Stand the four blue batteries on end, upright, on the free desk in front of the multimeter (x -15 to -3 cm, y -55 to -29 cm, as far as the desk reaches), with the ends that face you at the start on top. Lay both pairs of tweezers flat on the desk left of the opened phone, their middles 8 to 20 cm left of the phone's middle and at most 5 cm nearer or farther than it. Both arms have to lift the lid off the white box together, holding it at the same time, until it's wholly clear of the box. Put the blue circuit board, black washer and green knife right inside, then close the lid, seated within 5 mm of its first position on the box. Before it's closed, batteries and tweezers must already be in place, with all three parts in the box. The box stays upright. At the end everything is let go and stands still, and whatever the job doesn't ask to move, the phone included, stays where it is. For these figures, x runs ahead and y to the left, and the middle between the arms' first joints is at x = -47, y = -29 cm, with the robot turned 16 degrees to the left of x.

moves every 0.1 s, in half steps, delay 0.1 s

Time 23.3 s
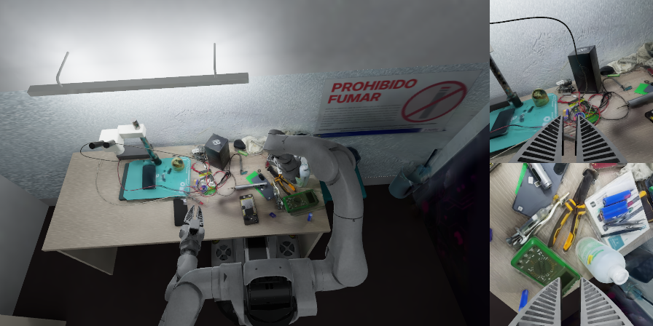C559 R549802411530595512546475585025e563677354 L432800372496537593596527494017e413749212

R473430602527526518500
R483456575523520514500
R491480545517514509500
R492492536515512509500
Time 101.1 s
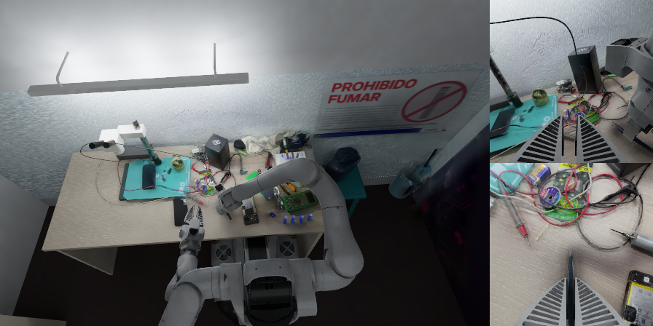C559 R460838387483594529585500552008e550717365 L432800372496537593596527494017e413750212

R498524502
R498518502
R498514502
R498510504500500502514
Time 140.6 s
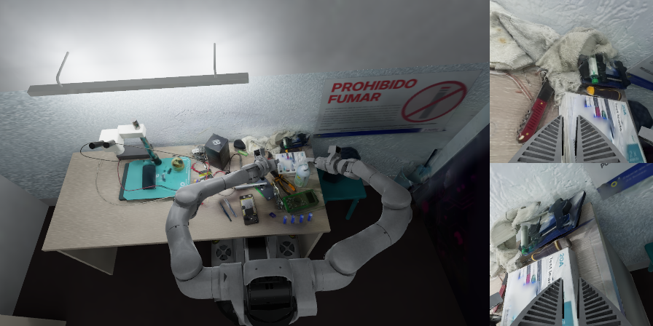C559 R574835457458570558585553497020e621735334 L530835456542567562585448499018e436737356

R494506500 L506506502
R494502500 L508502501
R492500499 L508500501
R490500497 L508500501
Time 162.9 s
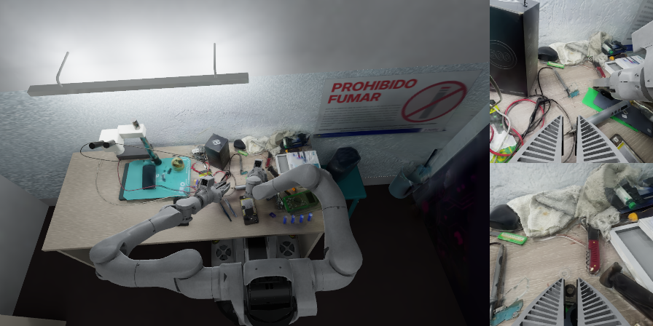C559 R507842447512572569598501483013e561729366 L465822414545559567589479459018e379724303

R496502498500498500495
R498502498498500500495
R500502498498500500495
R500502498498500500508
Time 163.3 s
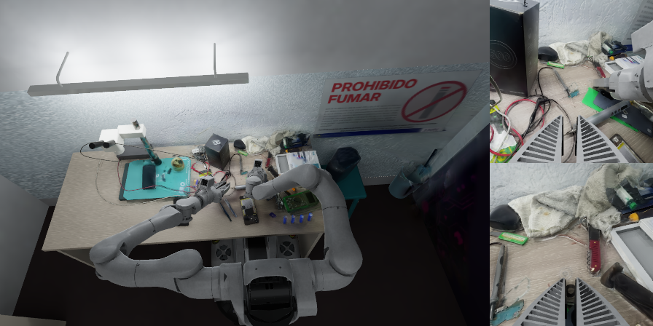C559 R507842447511571569599501483012e561729366 L465822414545559567589479459018e379724303

R498494498
R498486498
R498458498
R500436498
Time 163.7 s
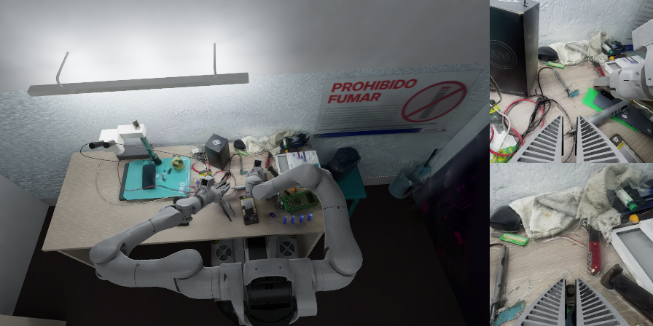C559 R507840447511572569599501483012e561728366 L465822414545559567589479459018e379724303

R502452500
R502480500
R502498496
R500500496
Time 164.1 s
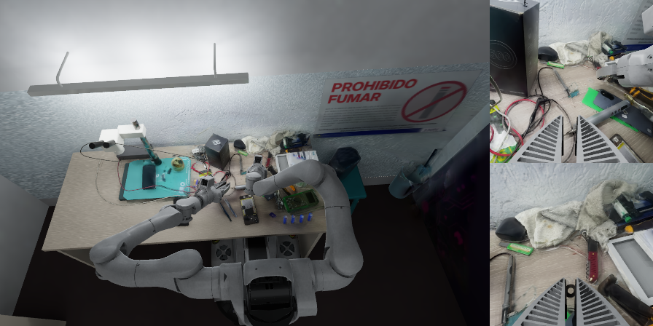C559 R507834447511572569599501483012e562722366 L465822414545559567589479459018e379724303

R500500496
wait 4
R515486509
R533474518500498500500
R556454536502496500500
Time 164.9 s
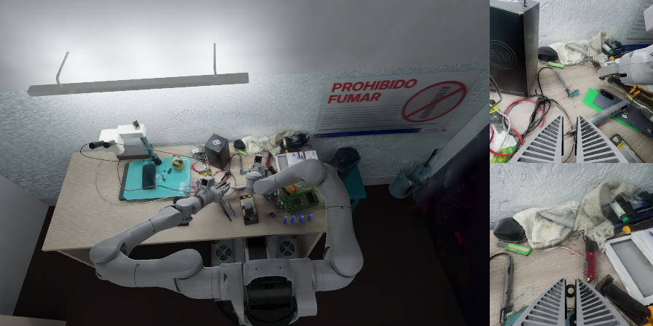C559 R508832447511572568599500483012e564721366 L465822414545559567589479459018e379724303

R575442547502494500500
R559456542
R538478529
R527494518
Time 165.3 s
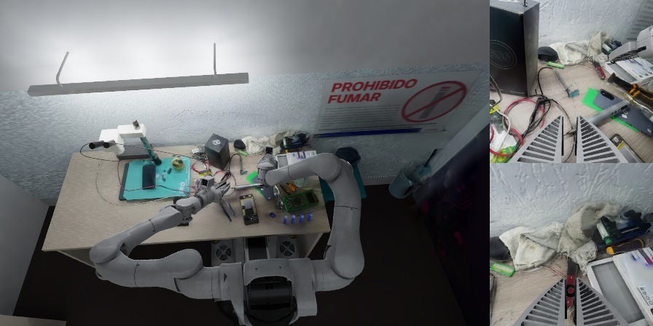C559 R520824454510572569599501486012e575713365 L465822414545559567589479459018e379724303

R527496518
R527496520500496500500
R525496520
R527500520
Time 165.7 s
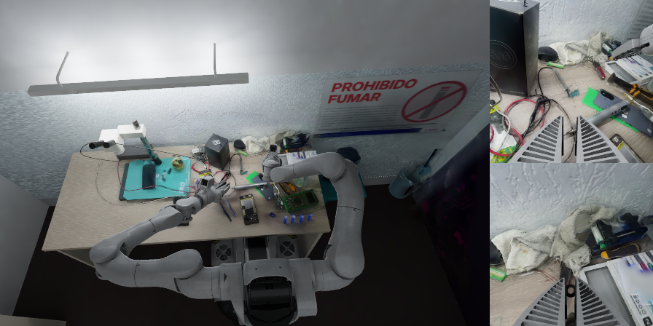C559 R524824456509573568599501487012e578712364 L465822414545559567589479459018e379724303

R525506520
R525512518
R525516516502498498500e520518497
R519514511e516516497
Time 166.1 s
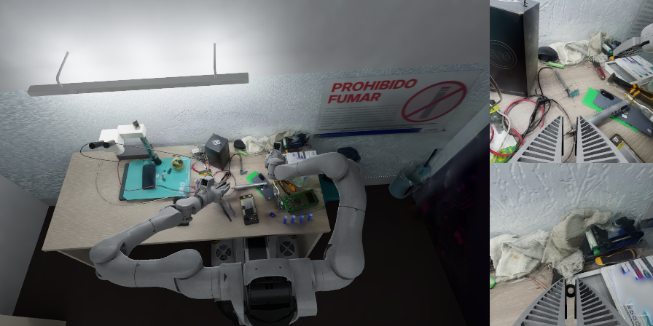C559 R529824460508572569599501488012e580712364 L465822414545559567589479459018e379724303

R521518509
R519516513
R523520514500496500500
R525522514
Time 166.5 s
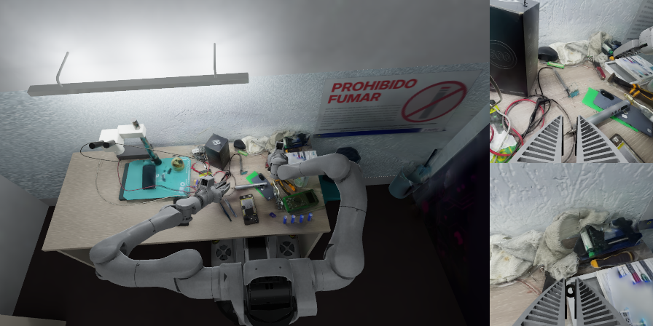C559 R532827462508572569599501488012e582715364 L465822414545559567589479459018e379724303

R527524512
R523524512
R523524512
R521522511
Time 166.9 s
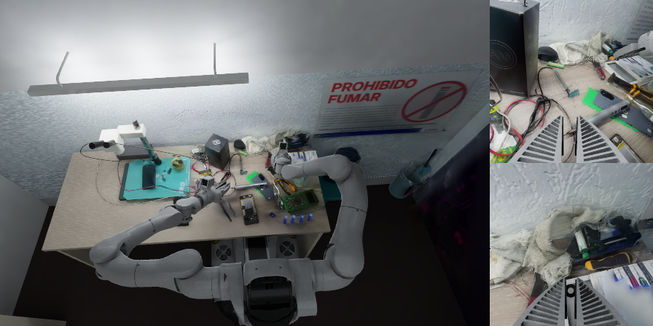C559 R537830464507572569599501489012e584717363 L465822414545559567589479459018e379724303

R516526507
R510530505
R506526502
R502524502e506524498
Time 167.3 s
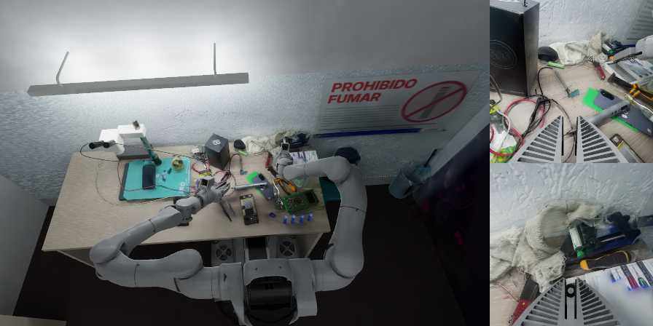C559 R539834466507572569599501489012e585720363 L465822414545559567589479459018e379724303

R502522502e506524498
R504522498
R504518498
R500514500
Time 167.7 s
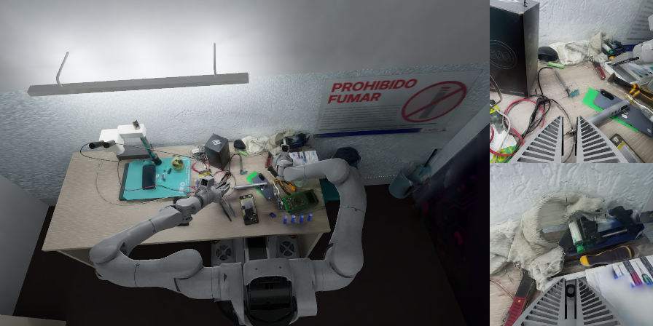C559 R540838466507572569599500489012e585723363 L465822414545559567589479459018e379724303

R498508502500498500514
R498502504502498500508
R498502504
hold
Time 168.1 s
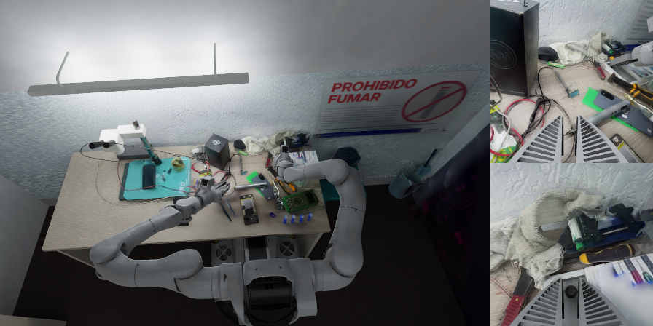C559 R540839466507572569599500489021e585724363 L465822414545559567589479459018e379724303

hold
hold
R500470502
R502440500
R504450502
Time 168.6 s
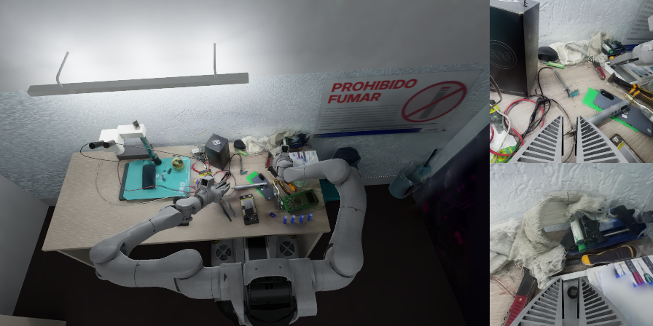C559 R539836466506572569600501490020e585723363 L465822414545559567589479459018e379724303

R504480502
R504500496
R502502496
R502502496
R502500496
R502500498
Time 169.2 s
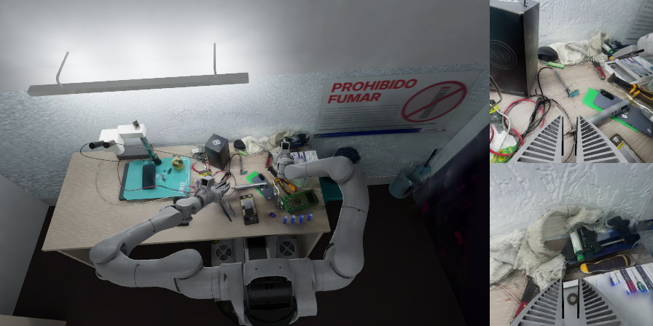C559 R539832466507571570599501490020e586719362 L465822414545559567589479459018e379724303

hold
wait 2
R480486503500492500508
R460472505502484500508
R427450509506472502506
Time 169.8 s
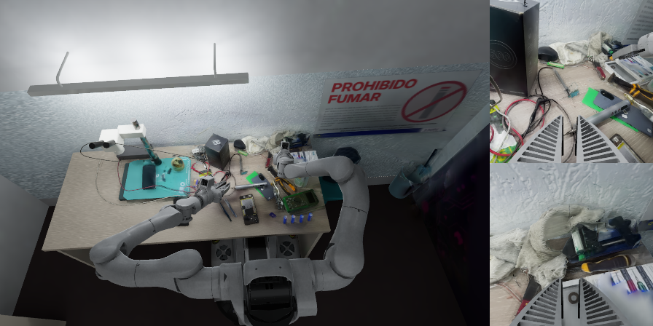C559 R536830466504571570600501494026e586717362 L465822414545559567589479459018e379724303

R407436512510466503500
R401430513510464503500e508478495
R399430511510462503500e508484495
R431458507506472502500
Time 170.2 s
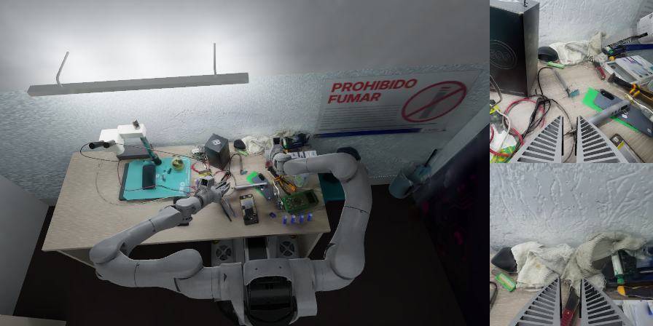C559 R519818468487567573599502516027e587713362 L465822414545559567589479459018e379724303

R458484505504482502500
R466494506504486500500
R466496504504486500500
R466502502502486500500
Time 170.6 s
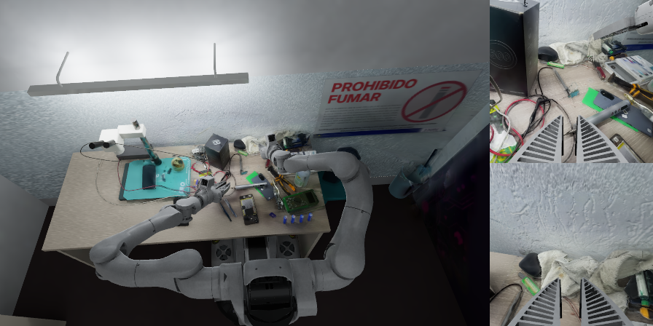C559 R510814469477565572596502528027e587712362 L465822414545559567589479459018e379724303

R470504502502486500500
R472512500504486500500e502522502
R476520500504486500500e502528502
R476524500502486502500
